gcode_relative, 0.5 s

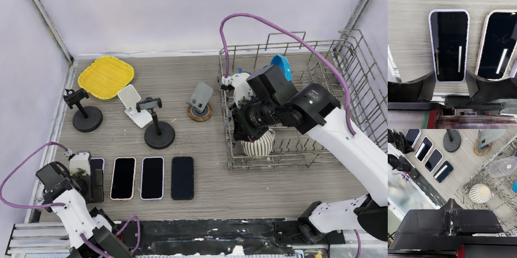R 202 -81 276, 29 53 -79, 71 -67 -19, 0. L 134 387 20, 50 4 -87, 2 -100 -3, 75. Camera -161 16 945, 50 2 -87, -1 -100 -3

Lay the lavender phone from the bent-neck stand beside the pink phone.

T1 G91 G1 X-0.7 Y-0.1 Z0.4 A0.2 B0.1 C0.3 S0.0
T2 G91 G1 X0.1 Y0.2 Z1.3 A0.0 B-0.3 C0.1 S35.5
